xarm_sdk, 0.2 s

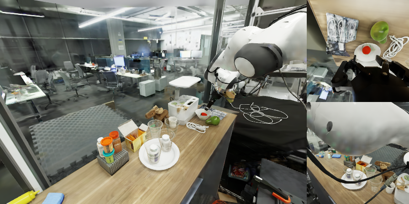R 570 -518 99, 39 -2 -92, -11 99 -6, 70. Camera 267 383 541, 64 -66 -40, -73 -68 -5
arm.set_servo_cartesian([570.4, -518.4, 98.5, -176.0, 22.6, -172.1])
arm.set_gripper_position(731)

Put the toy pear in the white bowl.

arm.set_servo_cartesian([512.1, -490.2, 109.9, -175.8, 15.9, -161.6])
arm.set_gripper_position(847)
